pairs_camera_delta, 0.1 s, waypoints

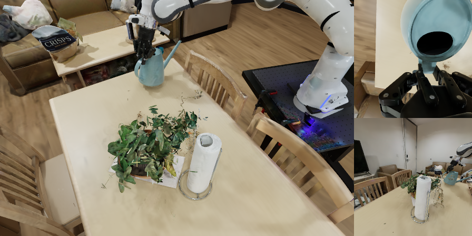R -177 -283 1097, -26 81 53, 75 51 -42, 27. Camera 816, -1 -65 -76

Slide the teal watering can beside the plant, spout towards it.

position x=+8 y=-4 z=-9 rotation rx=-0.5 ry=+0.8 rz=-0.8 grip=-27
